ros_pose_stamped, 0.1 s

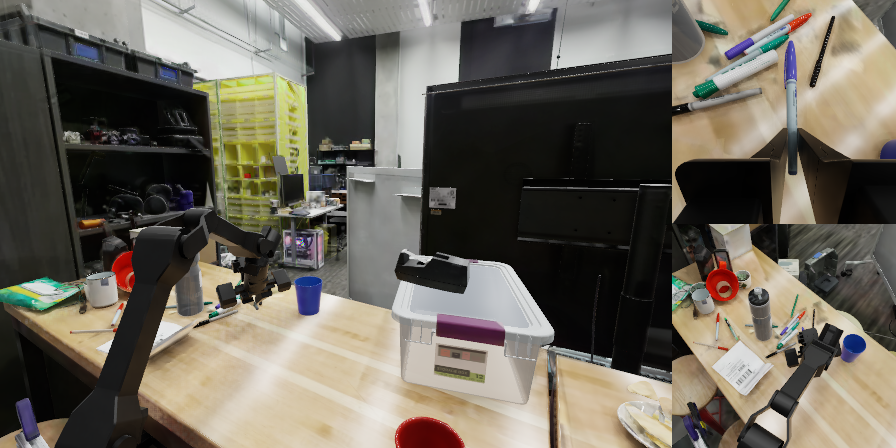R 485 223 54, 35 48 -80, 87 -48 10, 6. Camera -113 -427 442, 83 52 -19, 53 -85 0
pose: {position: {x: 0.4849, y: 0.2229, z: 0.0544}, orientation: {x: -0.809, y: -0.497, z: -0.290, w: 0.118}}
gripper: {position: 0.0065}

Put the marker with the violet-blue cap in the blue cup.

pose: {position: {x: 0.5038, y: 0.2017, z: 0.0776}, orientation: {x: -0.782, y: -0.540, z: -0.307, w: 0.047}}
gripper: {position: 0.0000}
